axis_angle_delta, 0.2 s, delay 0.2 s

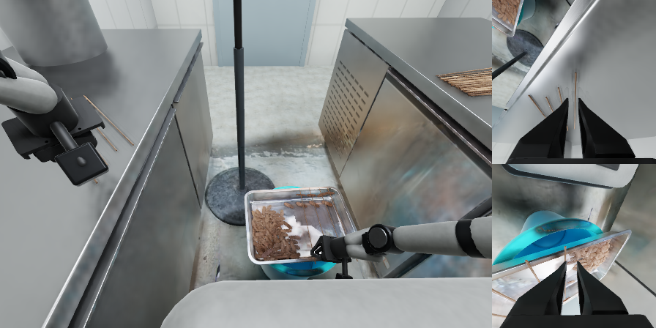R 355 -166 392, 22 46 -86, -7 89 46, 17. L 344 340 833, 20 19 -96, -70 72 0, 15. Base. Camera 68 59 1094, 70 -1 -71, -1 -100 0

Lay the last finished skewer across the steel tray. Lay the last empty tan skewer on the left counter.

right position: 0.2 0.1 8.4; rotation: 0.14 -0.95 -0.30 1.2; gripper: 3.0
left position: 0.0 -0.7 6.3; rotation: -0.21 0.02 0.98 0.5; gripper: 3.0
base: 0.0 0.0 0.0
